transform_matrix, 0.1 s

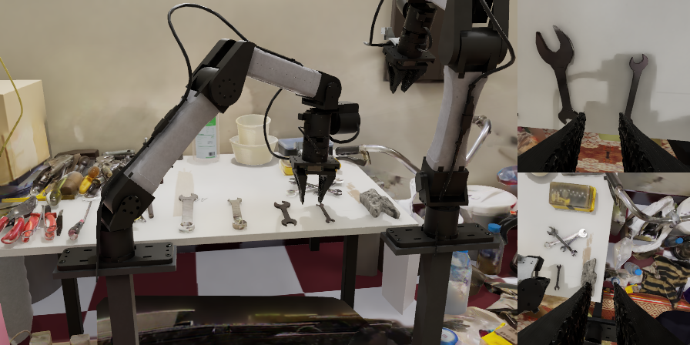R 276 -319 273, 36 5 -93, 11 -99 -1, 27. L 182 -94 44, -4 7 -100, -1 -100 -7, 39. Camera -845 166 456, 94 -13 -32, -14 -99 0
right matrix: 0.926 0.110 0.360 0.276 0.098 -0.994 0.053 -0.319 0.363 -0.014 -0.932 0.273; gripper: 0.027
left matrix: 0.999 -0.012 -0.040 0.182 -0.010 -0.998 0.066 -0.094 -0.041 -0.065 -0.997 0.044; gripper: 0.039

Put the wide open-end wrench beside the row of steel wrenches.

right matrix: 0.917 0.178 0.358 0.288 0.181 -0.983 0.024 -0.297 0.356 0.042 -0.934 0.249; gripper: 0.026
left matrix: 1.000 -0.019 0.017 0.196 -0.019 -1.000 0.014 -0.065 0.016 -0.015 -1.000 0.079; gripper: 0.040
